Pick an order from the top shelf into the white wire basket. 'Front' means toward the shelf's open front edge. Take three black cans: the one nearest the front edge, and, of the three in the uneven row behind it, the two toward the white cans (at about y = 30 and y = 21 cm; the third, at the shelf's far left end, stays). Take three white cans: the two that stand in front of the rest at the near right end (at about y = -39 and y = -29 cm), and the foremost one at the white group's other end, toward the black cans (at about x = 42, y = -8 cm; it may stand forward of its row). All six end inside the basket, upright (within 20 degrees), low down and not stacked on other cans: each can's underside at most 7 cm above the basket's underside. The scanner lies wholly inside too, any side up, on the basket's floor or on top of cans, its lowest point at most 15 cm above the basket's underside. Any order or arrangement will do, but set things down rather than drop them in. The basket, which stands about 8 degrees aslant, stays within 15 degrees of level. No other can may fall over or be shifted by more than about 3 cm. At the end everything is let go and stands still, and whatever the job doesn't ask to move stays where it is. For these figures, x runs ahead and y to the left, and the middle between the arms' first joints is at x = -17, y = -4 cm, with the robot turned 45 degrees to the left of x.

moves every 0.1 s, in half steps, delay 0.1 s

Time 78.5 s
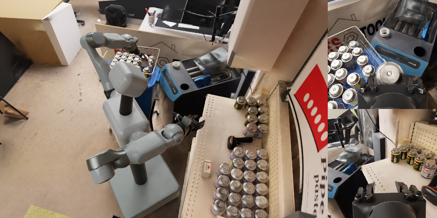C552 R552764435556549567577501436052e435713338 L457810624537586535572497431064e391698534

L441568588496450510490
L451584581493450510490
L473598558492462509490
L490604541492472509490
L501584524492482506490e499568564
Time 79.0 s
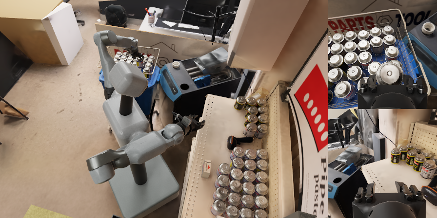C552 R552763435556549567577501436052e435713338 L444831643513591540594501467064e404706549

L501558518494488506490e475562548
L509522514
L510502507
L504494504
hold
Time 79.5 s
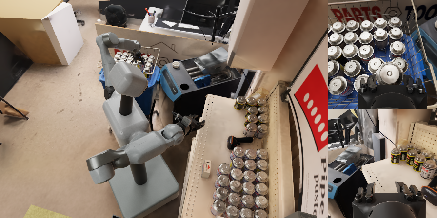C552 R552763435556549567577501436052e435714338 L444842645507592538597503475064e404717558

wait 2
R501498499e499502499
R507490493504504499500e499512490
R513482484511506497500e496526479
R517474477518508499500e496540467
R523468469524512499500e498552459
R528462463527514499500e500566452
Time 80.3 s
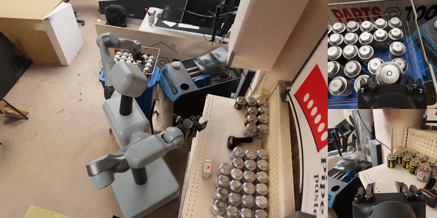C552 R555759431560542568573506432052e434720333 L444842645507592538597503475064e404717558

R530460459533514499500e506580446
R530462456537514500500e511592443
R531468458540512503500e518604442
R531476463542510506500e531612443
R531484472542508508500e542618446
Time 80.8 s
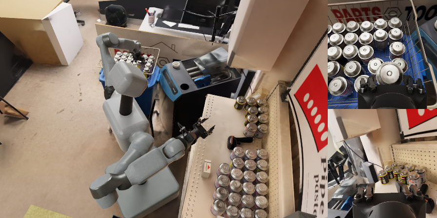C552 R564752420570522568563527427052e437741320 L444842645507592538597503475064e404717558

R530494487541504510500e556622452
R527500504540500511500e571622460
R523508525537496514500e585620469
R518512547533492515500e599612480
R511516568525486517500e612600490
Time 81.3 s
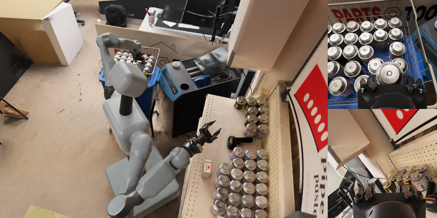C552 R572753419571507570555557439052e453769311 L444842645507592538597503475064e404717558

R503518585518482516500e620584498
R493518600511480514500e627566508
R483518610504478513500e632546515
R475518613496478510500e633524522
R471522609487480507500e629502527
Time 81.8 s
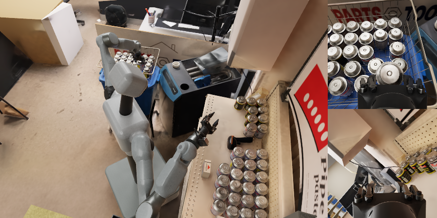C552 R573761440560510580552571452052e482786311 L444842645507592538597503475064e404717558

R468524600482482504500e622478531
R469528588475486500500e610458531
R475532568469490497500e596440531
R482534547466496494500e579426528
R496534521463502492500e561416524
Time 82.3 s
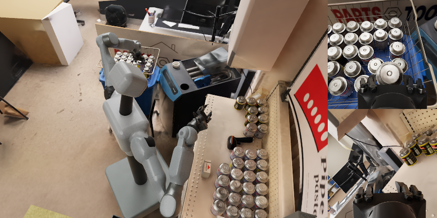C552 R567770459551530581554562443052e508779318 L444842645507592538597503475064e404717558

R504536501460506492500e544412521
R516538482459510490500e527408518
R528522460462514487500e506402511
R542506435463522483500e489402506
R546492422466524483500e479412504
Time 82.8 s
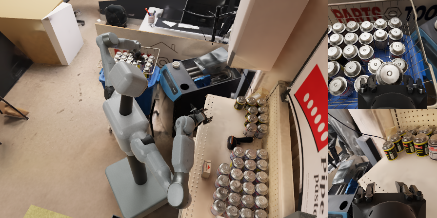C552 R571779455561550561551534421052e516759323 L444842645507592538597503475064e404717558

R541492419470524487500e472424503
R541488414475526489500e466434500
R535484414477526489500e463444497
R530480416482522490500e462452496
R522480426486520492500e463462494
